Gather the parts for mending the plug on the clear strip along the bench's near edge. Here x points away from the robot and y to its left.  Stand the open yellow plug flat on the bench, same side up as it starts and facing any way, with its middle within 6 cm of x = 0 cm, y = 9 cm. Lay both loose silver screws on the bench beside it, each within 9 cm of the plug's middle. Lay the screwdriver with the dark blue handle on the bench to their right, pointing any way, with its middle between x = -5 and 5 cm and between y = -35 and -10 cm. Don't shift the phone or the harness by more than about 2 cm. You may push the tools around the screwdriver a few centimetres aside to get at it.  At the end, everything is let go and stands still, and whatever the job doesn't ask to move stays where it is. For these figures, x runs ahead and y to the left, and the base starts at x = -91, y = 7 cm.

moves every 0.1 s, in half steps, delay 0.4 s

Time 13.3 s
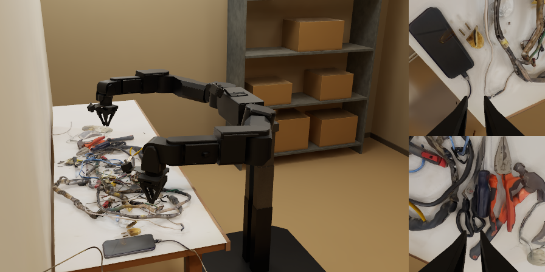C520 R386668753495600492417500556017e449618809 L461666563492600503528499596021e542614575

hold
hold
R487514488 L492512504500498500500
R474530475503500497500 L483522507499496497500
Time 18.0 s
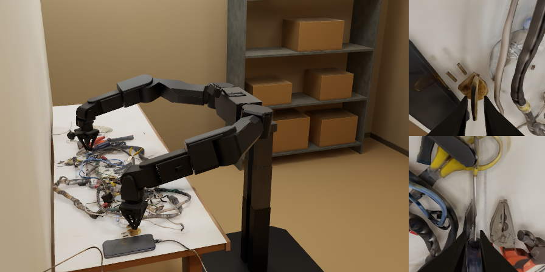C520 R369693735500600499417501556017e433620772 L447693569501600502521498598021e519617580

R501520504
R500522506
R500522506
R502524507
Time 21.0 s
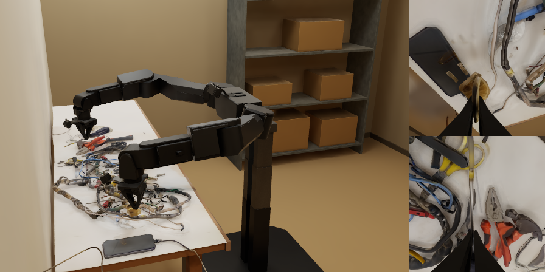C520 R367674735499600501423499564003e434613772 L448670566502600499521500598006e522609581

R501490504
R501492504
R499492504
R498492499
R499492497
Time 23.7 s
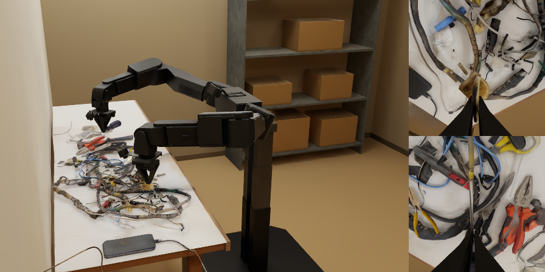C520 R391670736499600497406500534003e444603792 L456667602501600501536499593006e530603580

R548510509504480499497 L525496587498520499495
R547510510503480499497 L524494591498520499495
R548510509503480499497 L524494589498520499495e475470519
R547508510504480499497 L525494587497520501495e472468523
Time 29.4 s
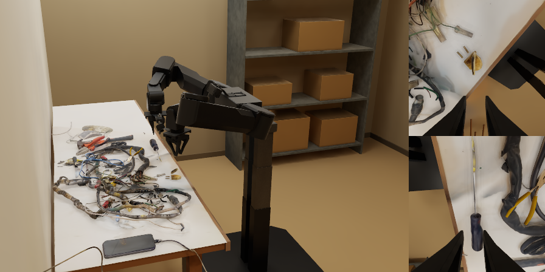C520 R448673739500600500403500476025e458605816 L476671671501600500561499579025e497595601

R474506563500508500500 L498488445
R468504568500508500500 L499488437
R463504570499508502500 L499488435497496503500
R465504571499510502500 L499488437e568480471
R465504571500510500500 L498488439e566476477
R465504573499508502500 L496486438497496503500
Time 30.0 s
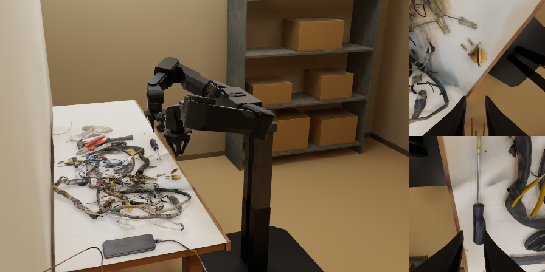C520 R446674751501600500403501475025e464608824 L478669662502600501562497578025e507595595

R472504548499508502500 L498494460
R475504547499508502500 L497494461
R474504557502504501500 L500492454e542484492
R476502551502508501500 L498494460e539480495
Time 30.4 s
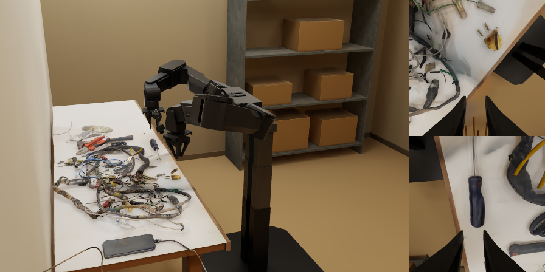C520 R441675763501600499403501477025e471611831 L478666652502600501562498578025e517594589

R473504552500510500500 L497492457497494503500
R473502559 L501494456
R473504554499510502500 L499494458
R471506558501512503500 L496492459
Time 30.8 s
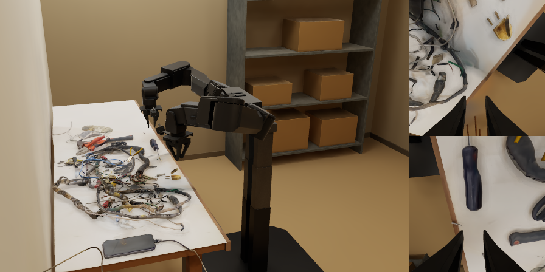C520 R438676773501600499402501480025e477614835 L478665645501600501561498579025e525594586

R474508563502506501500 L499492458
R475508559502508501500 L499492458
R475514561500510500500 L499492456
R473522565 L500492454
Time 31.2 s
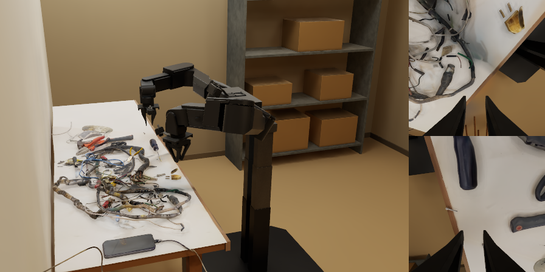C520 R435676782501600499402500480025e481616838 L479664639501600502562498578025e532595583

R477520560503508499500 L498494460
R480526557503508499500 L498494460
R482530551 L497494461
R483528549501506498500 L497492461
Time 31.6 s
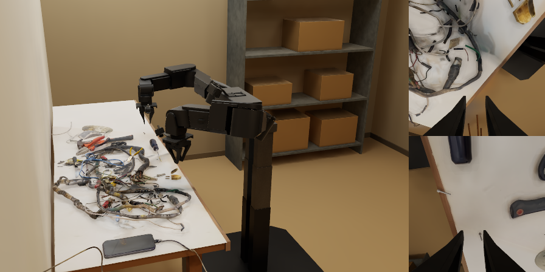C520 R430678793499600499402499481025e483618839 L479662631501600502562498578025e538597581

R484516537500506500500 L499494470
R487514529 L499496477
R490516524 L498498479
R493516523 L498498480
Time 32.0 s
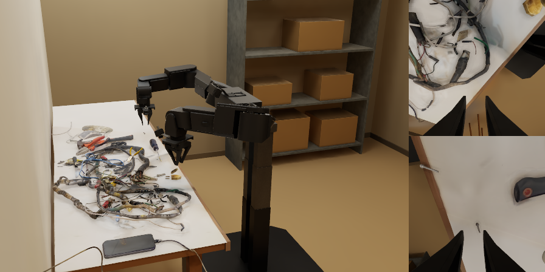C520 R427684802500600499401500483025e484619840 L479661625501600502562498579025e543599579

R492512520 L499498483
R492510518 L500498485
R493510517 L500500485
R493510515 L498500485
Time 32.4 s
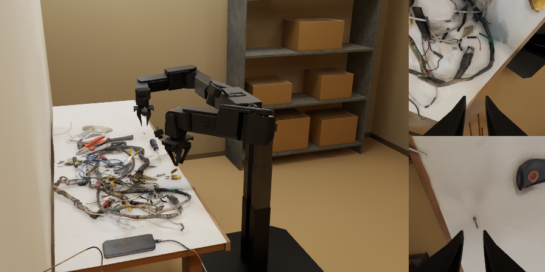C520 R425687807500600499401500484025e484620840 L479660621501600502561498579025e546600578

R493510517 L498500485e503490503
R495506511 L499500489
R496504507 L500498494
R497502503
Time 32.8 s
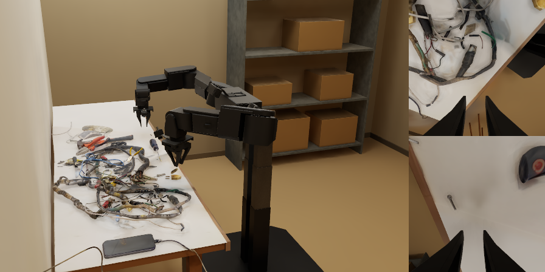C520 R424688809500600499401500484025e484620840 L479660620501600502562498579025e547601578

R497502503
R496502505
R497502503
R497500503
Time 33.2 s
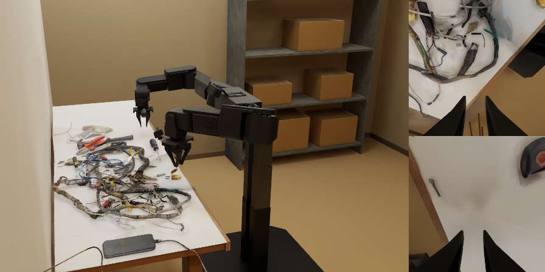C520 R424689810500600499401500484025e484620840 L480660619501600502561498579025e547600579

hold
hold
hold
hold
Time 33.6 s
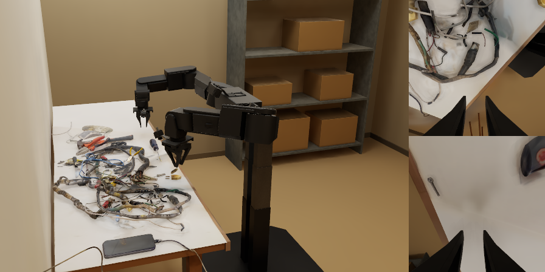C520 R424689810500600500401500485025e484621840 L480660619500600501561499579025e547600579

R504500495
R509500490500496500500
R514500488
R514500490
R514500490498496499500
R516502490
R519502487498496499500
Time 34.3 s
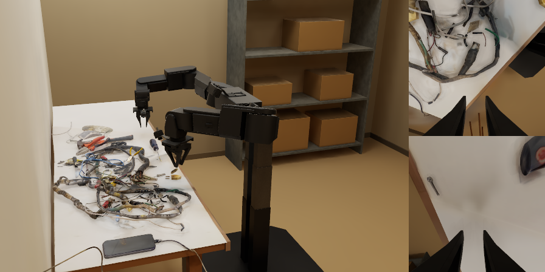C520 R424689810500600501401500484025e484621840 L480660619500600501561499579025e547600579

R516500490
R516500490498496499500
R516502490
R519502487498496499500
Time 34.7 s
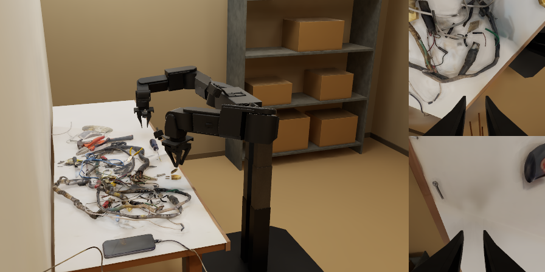C520 R426689808500600500402500482025e485621840 L480660619500600501561499579025e547600579

R515502492
R516502490501496498500
R518502491501496498500
R521504486498494499500
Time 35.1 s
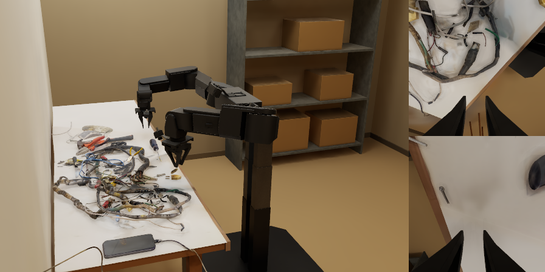C520 R428689807500600500402500481025e485621841 L480660619500600501561499579025e547600579

R515502492
R514502494
R515504492500496500500
R520504490
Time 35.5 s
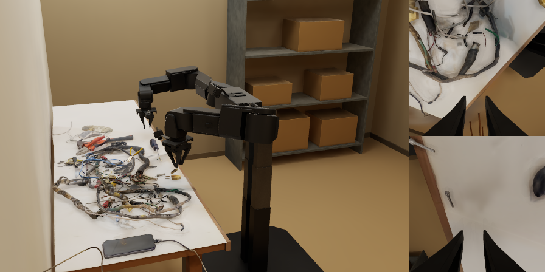C520 R430689805500600499402500478025e486621841 L480660619500600501561499579025e547600579

R515504492
R515506492501496498500
R518506491501494498500
R521508488501494498500
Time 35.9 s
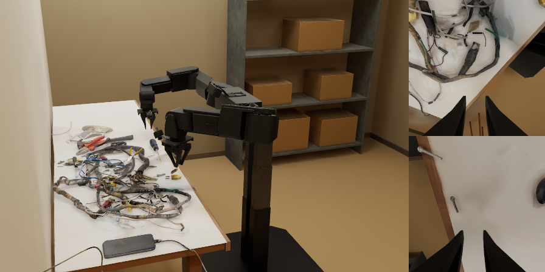C520 R431690804500600500403500477025e487622842 L480660619500600501561499579025e547600579

R518508491
R518510495
R518510495500496500500
R523512493
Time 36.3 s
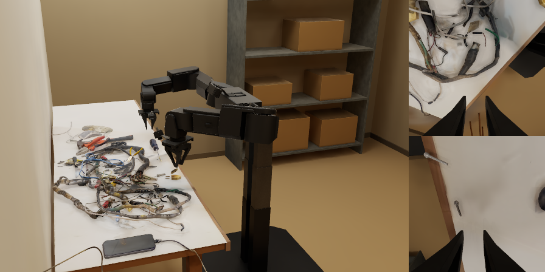C520 R433690802500600499403499475025e488622842 L480660619500600501561499579025e547600579

R521510492
R521512492501496496500
R521514494501494496500
R521516492501494496500
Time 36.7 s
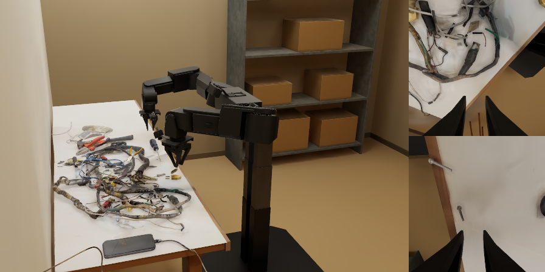C520 R434691801498600499404498473025e488622842 L480660619500600501561499579025e547600579

R521516494
R518518495
R515522498
R514522502
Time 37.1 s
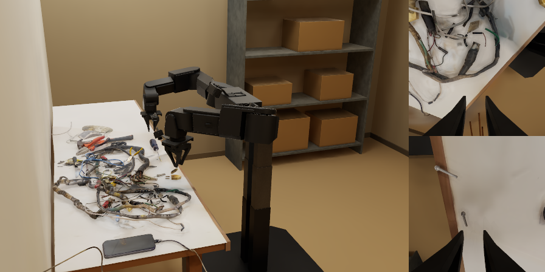C520 R436692799499600499404499471025e489622842 L480660619500600501561499579025e547600579

R514520502
R513520500
R513518500
R513520500
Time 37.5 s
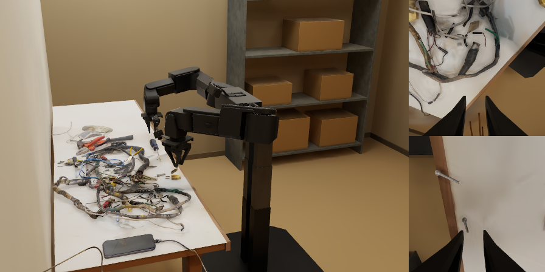C520 R436694799499600499404499471025e488622842 L480660619500600501561499579025e547600579

R511520499
R513518498
R511518497
R500500500500500500500
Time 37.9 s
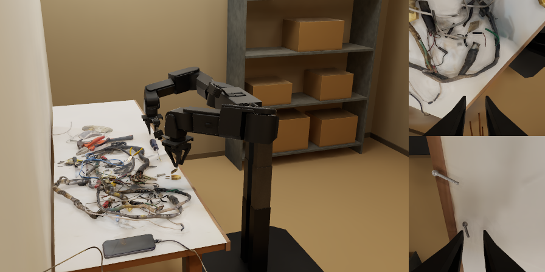C520 R436697799499600499404498471025e488622842 L480660619500600501561499579025e547600579

R500500500
hold
hold
R503502499500498500474
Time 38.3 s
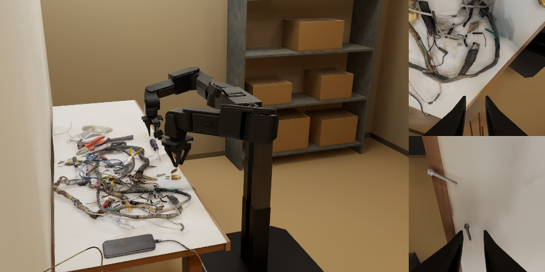C520 R436697799498600499404498471026e488623842 L479660619500600501561499579025e547600579

R503502499500498500474
R502502501500500500487
hold
hold
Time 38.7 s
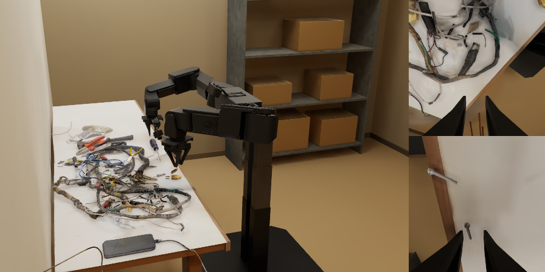C520 R437697799498600499404498472014e488623842 L479660619500600501561499579025e547600579

hold
R502484501
R502466501
R494424498
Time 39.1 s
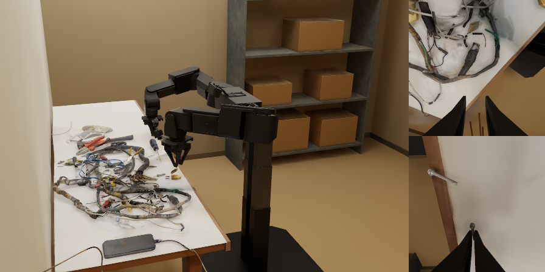C520 R436697799498600499404498471003e488622842 L479660619500600501561499579025e547600579

R492396500
R484430505498502508497
R489478507498502506497
R496496507
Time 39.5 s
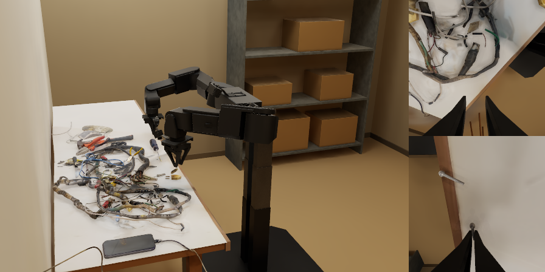C520 R438688798502600500405501470003e489622843 L479660619500600501561499579025e547600579

R498496506
R498498506
R499498504
R499496504
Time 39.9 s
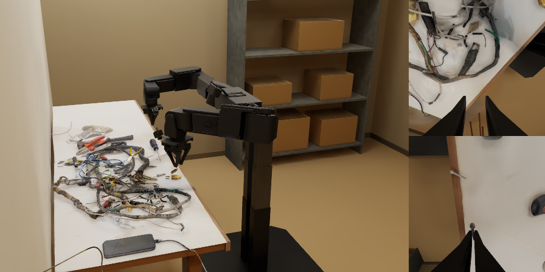C520 R437682799499600500405499470003e490622843 L479660619500600501561499579025e547600579

R499496502
hold
hold
hold
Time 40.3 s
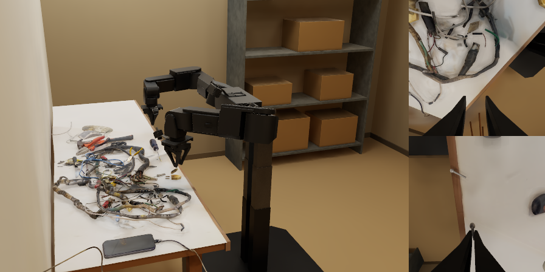C520 R437682799499600500404499471003e490622843 L479660619500600501561499579025e547600579

R506496475
R513496452
R522496429500494500497
R525496420500492500497
R518496441502488501497
R520498441503488499497
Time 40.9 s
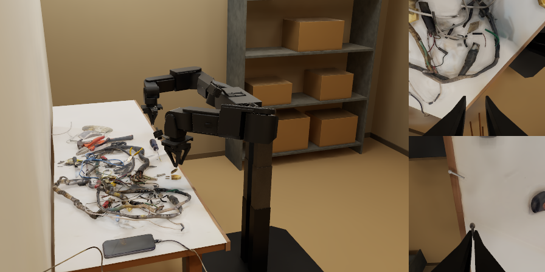C520 R438682795499600499403498475003e490621843 L479660619500600501561499579025e547600579

R521498433503494499497
R525498420503488499497
R529502419503488499497
R530504423503490497497
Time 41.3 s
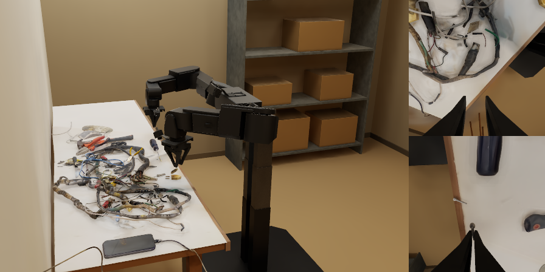C520 R440681786498600498403497475003e487620841 L479660619500600501561499579025e547600579

R534506425504488495497
R531506428503488497497
R534508431501490496497
R533508433503490497497
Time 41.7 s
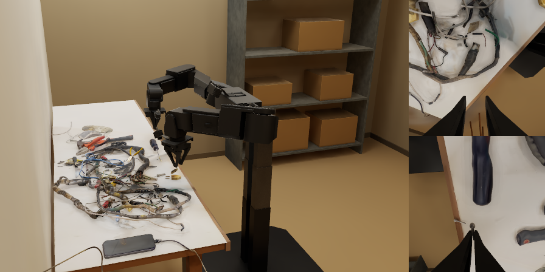C520 R444680771497600498403496474003e479617837 L479660619500600501561499579025e547600579

R531506432503490497497e443470449
R531506432503490497497e442468444
R530504438505490497497
R528500435503490499497
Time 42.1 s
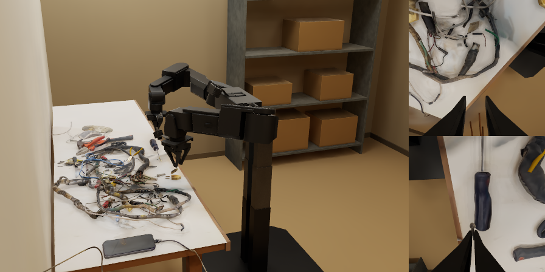C520 R447680760497600498404497474003e471614831 L479660619500600501561499579025e547600579

R528502435503492499497
R530502436503490499497
R533504435503490499497
R533504433503490499497
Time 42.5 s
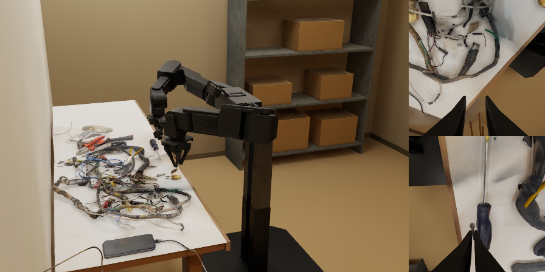C520 R450680747498600498404498473003e461610822 L479660619500600501561499579025e547600579

R534504431501490498497e451472414
R532504430501490498497e454470411
R530504438506492500497
R528502437504492499497
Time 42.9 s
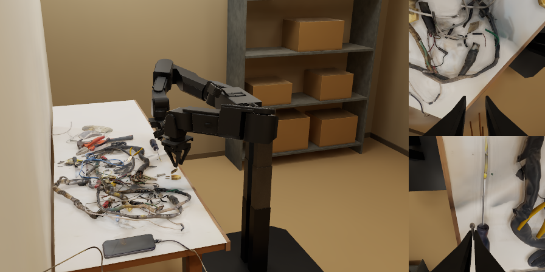C520 R454680735498600499404498472003e452606810 L479660619500600501561499579025e547600579

R529502434502492501497
R526500429500494500497
R531502428501492498497
R527506425503494499497e479482397
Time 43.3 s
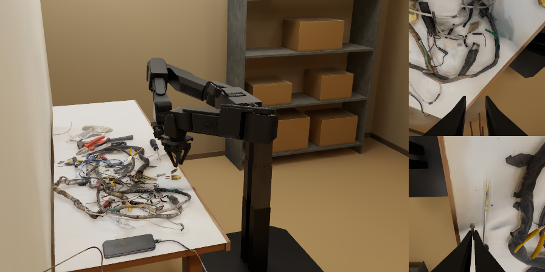C520 R459681721499600499404499471003e444603792 L479660619500600501561499579025e547600579

R526506422502494501497e485482393
R524510424501494503497
R522512427
R517508447
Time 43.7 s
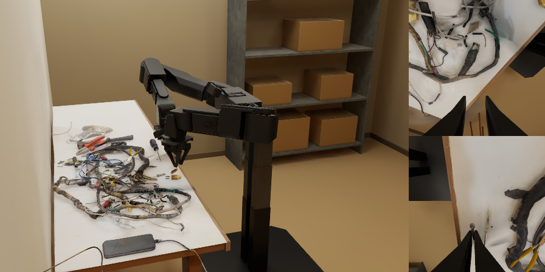C520 R463681709501600498405500470003e440601778 L479660619500600501561499579025e547600579

R520522448
R522530442
R526532443e498514418
R519546460
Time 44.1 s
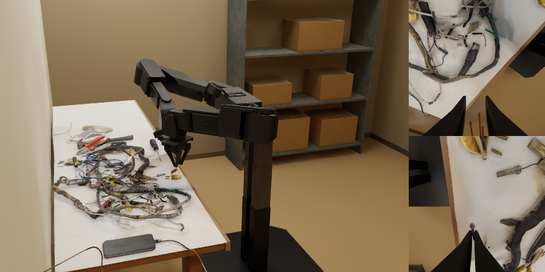C520 R467682696499600499405499468003e438600761 L479660619500600501561499579025e547600579

R510564476
R507560492506498500497
R513542500507496498497
R505528497e493530487
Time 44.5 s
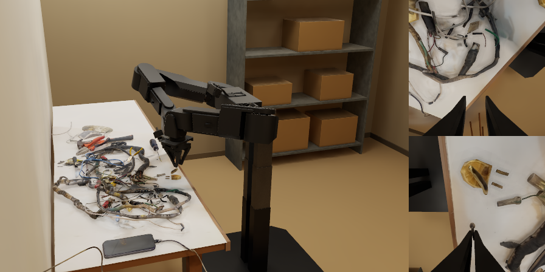C520 R469688686499600497405498468003e437604749 L479660619500600501561499579025e547600579

R504526499e493530489
R511522499
R504510499
R503506499
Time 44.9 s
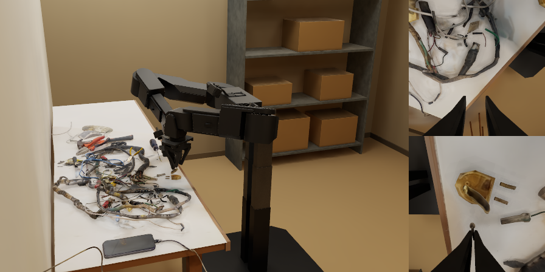C520 R469694685499600498405498468003e436608745 L479660619500600501561499579025e547600579

R503506497502498501514
R503506497500498500512
R505506497500498500510
R506506500
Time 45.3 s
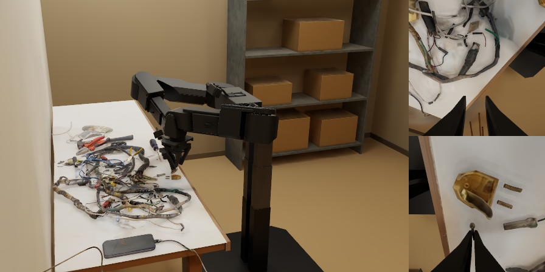C520 R470696685500600499405500468003e435610745 L479660619500600501561499579025e547600579

R506504500
R504504501
R502488501
R501474503
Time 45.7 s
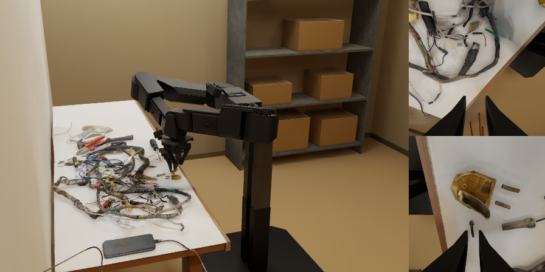C520 R470696685500600499405500468014e435610745 L479660619500600501561499579025e547600579

R500444500
R497414495
R494388492494500505512
R492382498494500505512
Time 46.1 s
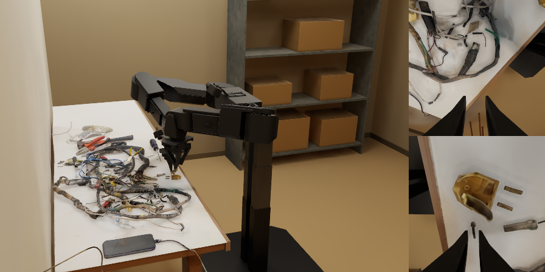C520 R471695686501600501405502468014e436608745 L479660619500600501561499579025e547600579

R490420497492500504508
R492462498493502502500
R497490503
R497492503
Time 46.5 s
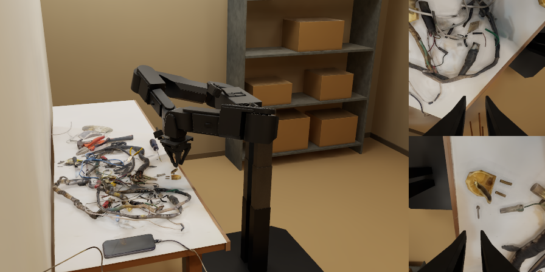C520 R471680685501600502406501467024e438602747 L479660619500600501561499579025e547600579

R497492503
R497492503
R497492503
R499494502
R502496501
Re505490497
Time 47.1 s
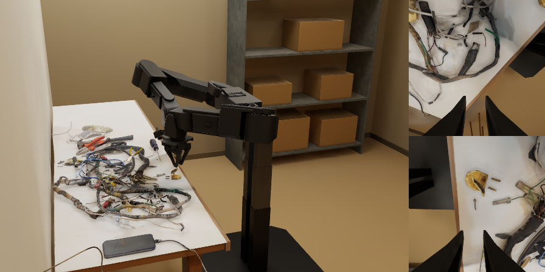C520 R470676685500600500406500467025e439597750 L479660619500600501561499579025e547600579

hold
R496498501
hold
hold
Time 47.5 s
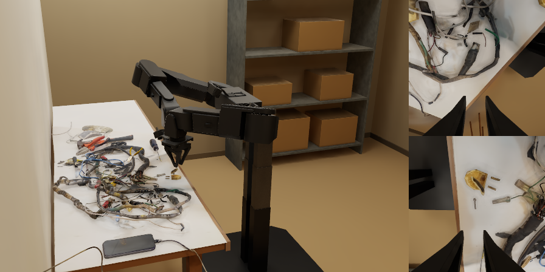C520 R471675685501600499405501468025e439597751 L479660619500600501561499579025e547600579

hold
hold
hold
hold
hold
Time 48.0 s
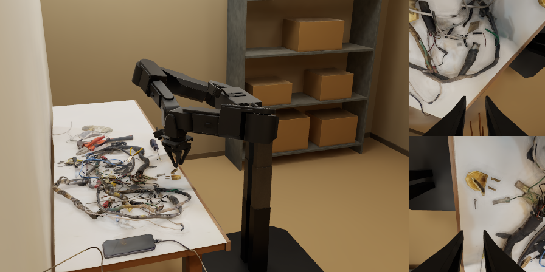C520 R470675685500600499405500467025e439596751 L479660619500600501561499579025e547600579

R497500516500510500500
R494500534500522500500
R492500554500530500500
R489502563501534498500e507484557
R492502567501536498500e507484557
R489502568502538501500
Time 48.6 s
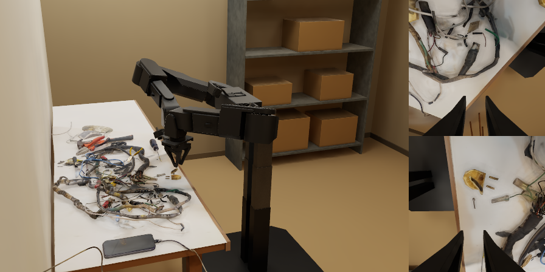C520 R469675687499600499403499474025e440595754 L479660619500600501561499579025e547600579

R496504568501536498500
R494504567501536498500
R494502567501536498500
R492500567501536498500
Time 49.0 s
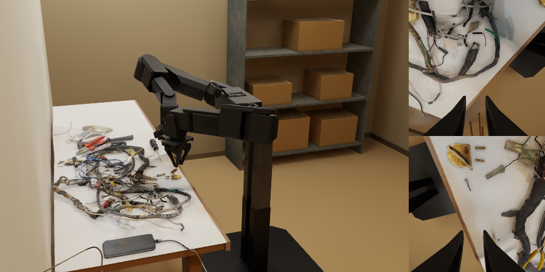C520 R466675700499600499400499505025e441593765 L479660619500600501561499579025e547600579

R492502567501538498500e503528572
R492502565500538500500e502536574
R499504558497536497500
R501506559497534495500
